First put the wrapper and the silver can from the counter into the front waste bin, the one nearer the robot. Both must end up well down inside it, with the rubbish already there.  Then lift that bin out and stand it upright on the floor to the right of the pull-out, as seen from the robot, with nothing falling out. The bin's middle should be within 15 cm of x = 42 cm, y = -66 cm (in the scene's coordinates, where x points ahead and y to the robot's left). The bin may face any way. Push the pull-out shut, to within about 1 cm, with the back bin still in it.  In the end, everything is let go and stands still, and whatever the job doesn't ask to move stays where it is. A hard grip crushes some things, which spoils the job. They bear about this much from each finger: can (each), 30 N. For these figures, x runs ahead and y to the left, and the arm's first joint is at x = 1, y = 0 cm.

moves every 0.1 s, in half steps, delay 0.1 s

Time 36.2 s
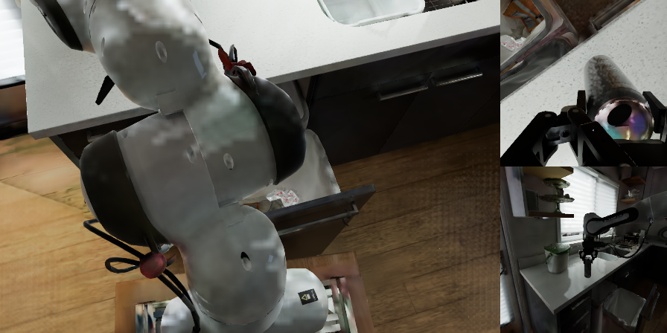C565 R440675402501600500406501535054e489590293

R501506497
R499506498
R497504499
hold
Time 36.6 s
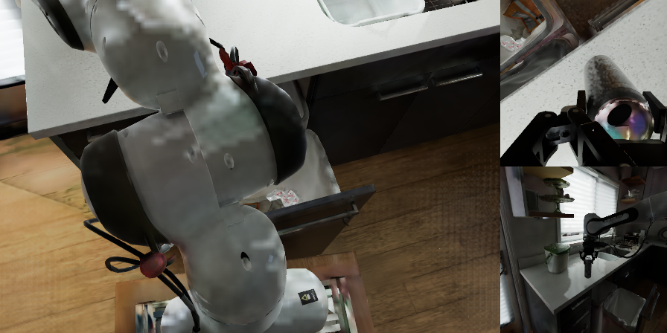C565 R440675401500600499406501534054e489590293

hold
hold
hold
R524500486502498499500
R550500471500494500500
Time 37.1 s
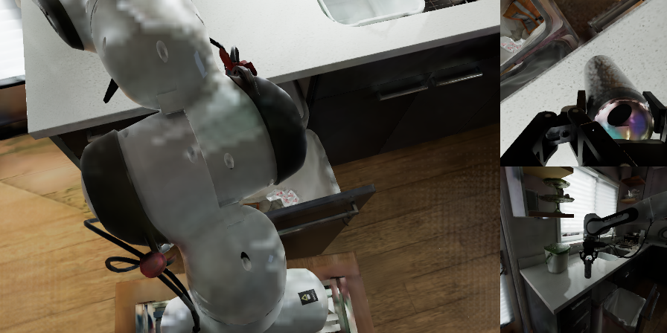C565 R440676401500600499406500534054e489590292

R561498462500494500500
R574494453502492499500
R580490447503492501500
R583492440503490501500
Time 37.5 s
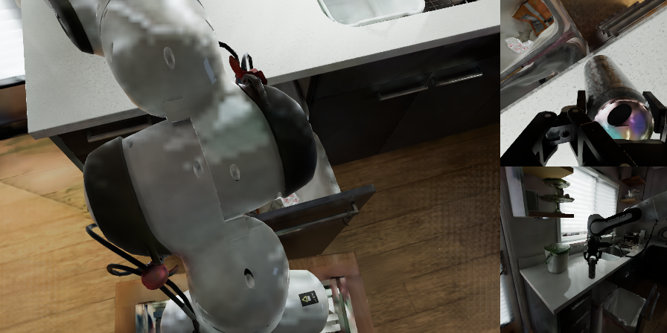C565 R450676396501600497405502530054e491588287

R564492451503492501500
R566494450504492500500
R568494449504492500500
R576496444503490501500
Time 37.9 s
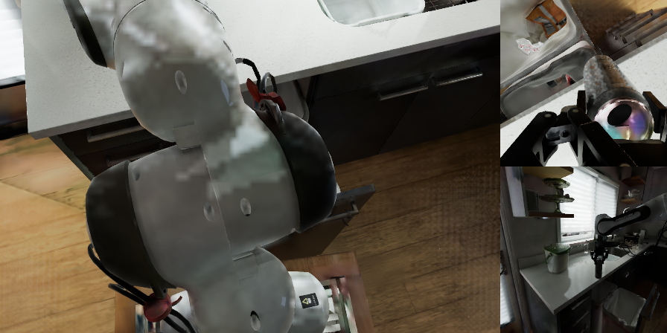C565 R460676390501600496403502526054e494586279

R562496455503492501500
R564496454504492502500
R565498453504492500500
R576500447504490500500
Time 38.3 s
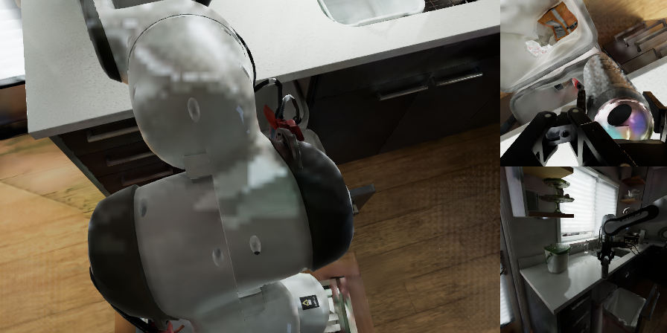C565 R470676383501600495402502522054e497584272

R559500459504492500500
R563504457504492500500
R565510456504492500500
R573516451504490500500
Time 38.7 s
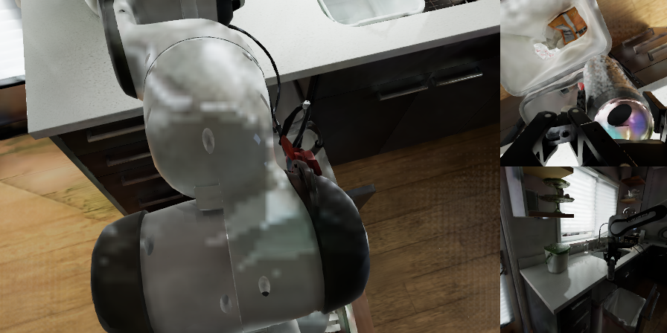C565 R480678377500600494402502518054e498584265

R561512462504492500500
R561522462506492499500
R561530462505492497500
R567542457505490497500
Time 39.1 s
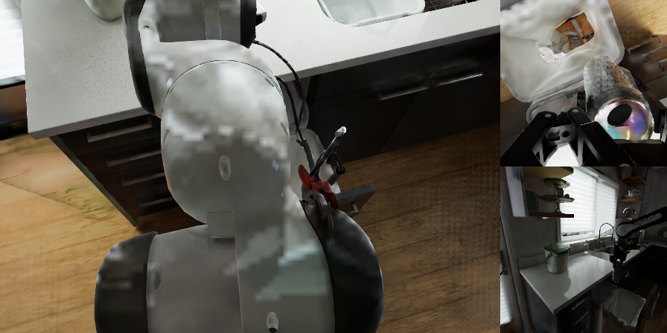C565 R489682371499600493401500514054e500584260

R555532468504492495500
R553542472506492494500
R548550475506494494500
R551564473506492494500
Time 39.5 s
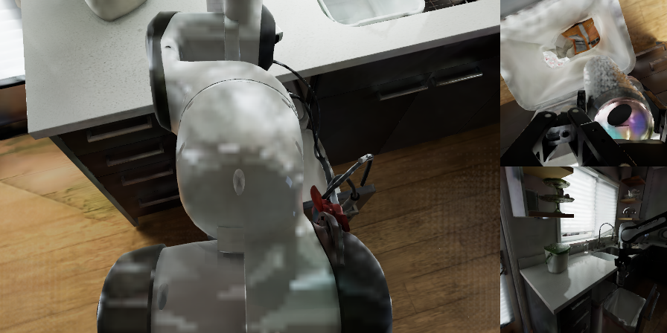C565 R495689366499600493401499511054e501584257

R541550479506494494500
R535556484506494494500
R529562490506496494500
R527576491505496493500
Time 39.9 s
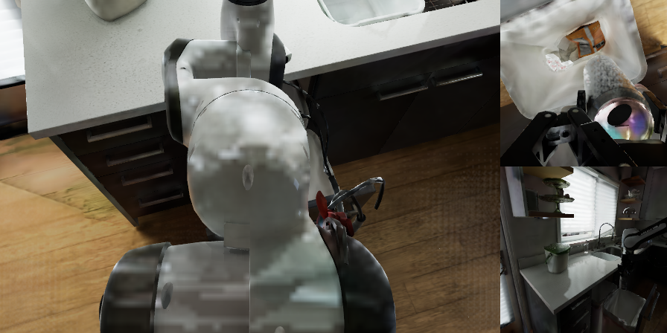C565 R499699362499600494400499510054e501584257

R525562495503496494500
R521570500503496494500
R517574506503496494500
R516586507503498494500
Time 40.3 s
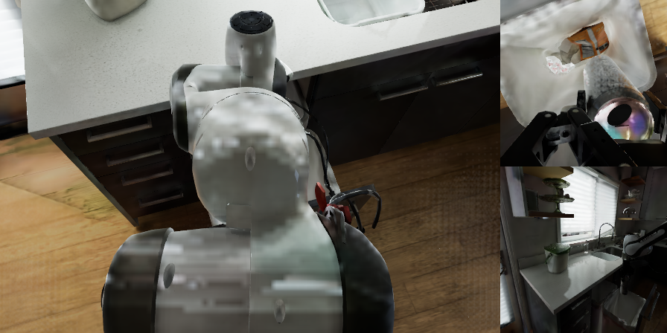C565 R501710360499600494400500509054e501584261

R514568508501498495500
R514574508
R515578510
R513588511
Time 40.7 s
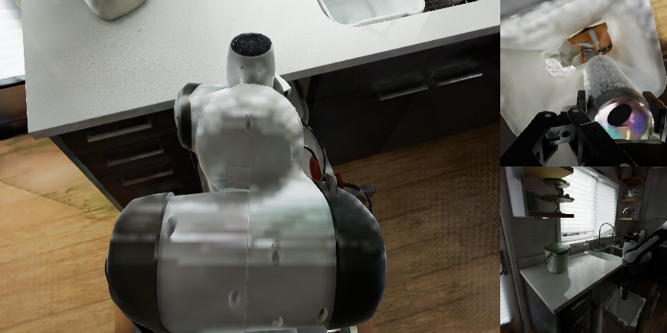C565 R501721359500600494400500509054e501584269

R512570509
R509574508
R509578511
R508588509
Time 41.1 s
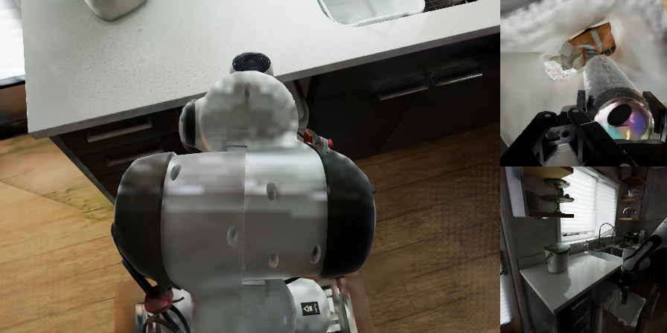C565 R502733359500600494400501509054e500586279

R506572510
R503578510
R502582511
R498590513
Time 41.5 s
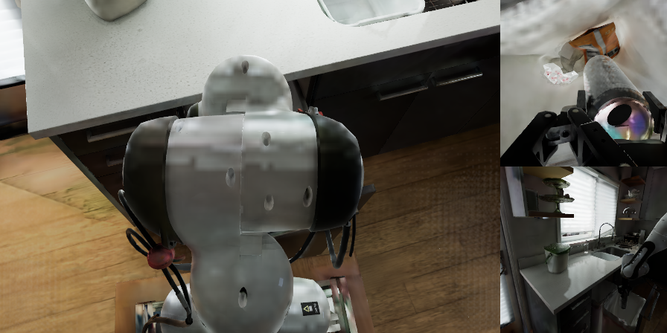C565 R502744358501600494400502509054e500589290

R498572513
R494578513
R489582518
R487592521
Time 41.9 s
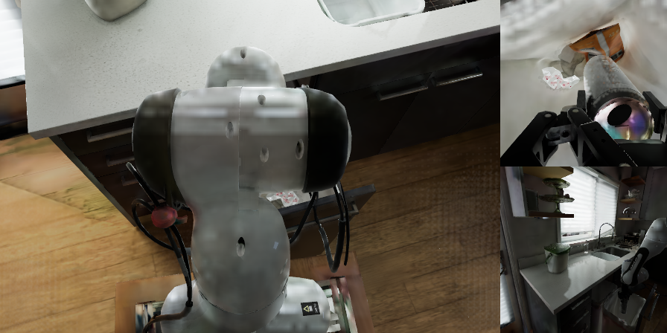C565 R503755356502600494400502509054e499594301

R487576521
R487584521
R486588524
R485598522
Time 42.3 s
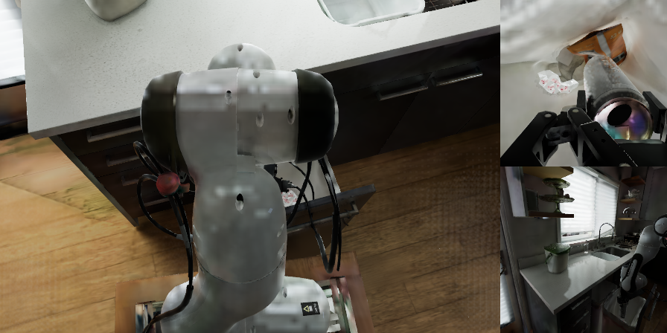C565 R502767356502600494400503509054e498601312

R485580522
R486588520
R485592522
R484600521
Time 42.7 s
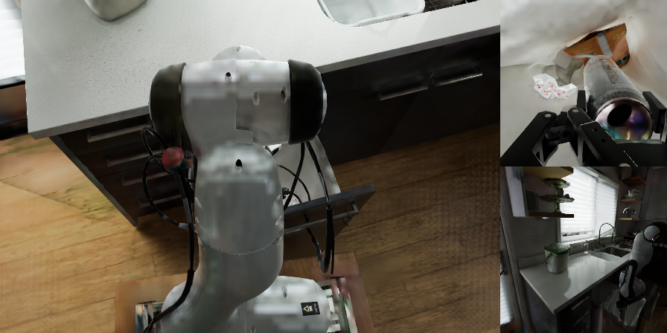C565 R501778356503600494400503508054e498610322

R484582521
R483588519
R481594520
R481602520
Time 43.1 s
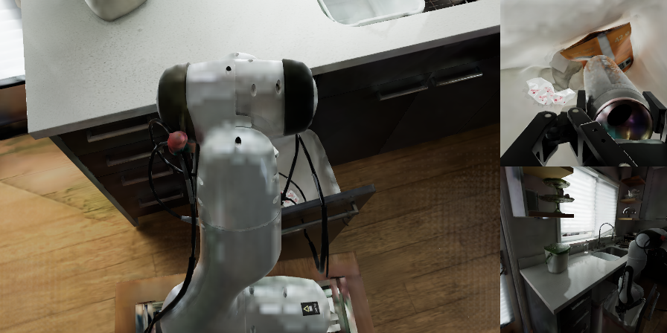C565 R501789356503600494400503508054e497621330

R483584519
R482588517
R483586519
R483574519
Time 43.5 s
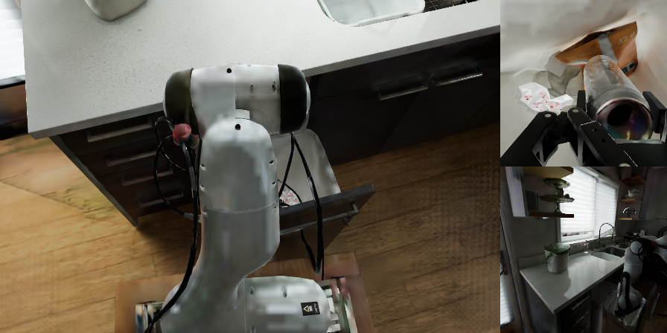C565 R500801356503600494400503507054e497631336

R483570519
R485564518
R485560511
R488550503
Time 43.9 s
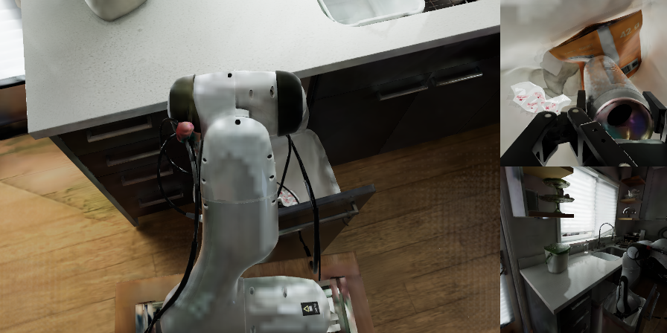C565 R500808359503600495400503507054e496638339

R487548498
R486544496
R486542496
R486540496
